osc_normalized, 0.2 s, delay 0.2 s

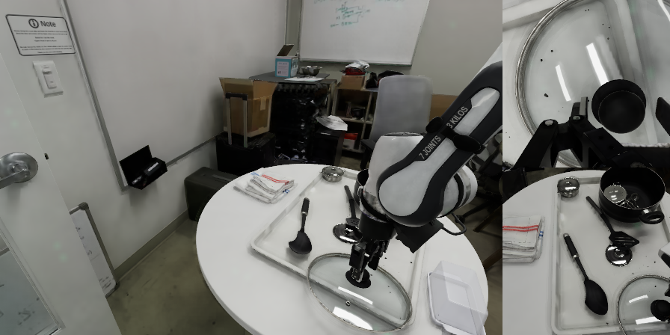R 530 108 83, -5 15 -99, 18 98 13, 68. Camera 434 606 598, 61 -64 -47, -72 -69 -1

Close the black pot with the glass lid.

[-0.003, 0.000, 0.001, 0.000, 0.003, 0.005, -0.46]
